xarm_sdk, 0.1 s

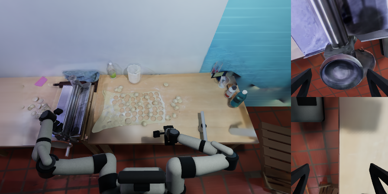R 313 -173 134, 4 0 -100, 100 2 4, 89. L 350 599 223, 2 2 -100, -35 -94 -2, 81. Camera -83 -17 1270, 55 0 -84, 0 -100 0
right.set_servo_cartesian([312.9, -173.0, 134.0, 177.6, 0.0, 90.9])
right.set_gripper_position(843)
left.set_servo_cartesian([350.5, 599.4, 223.4, -178.6, -0.5, -20.6])
left.set_gripper_position(763)

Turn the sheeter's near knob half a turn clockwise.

right.set_servo_cartesian([315.1, -173.9, 135.3, 177.6, 0.0, 90.9])
right.set_gripper_position(841)
left.set_servo_cartesian([340.8, 599.6, 208.3, -180.0, 0.2, -14.2])
left.set_gripper_position(770)
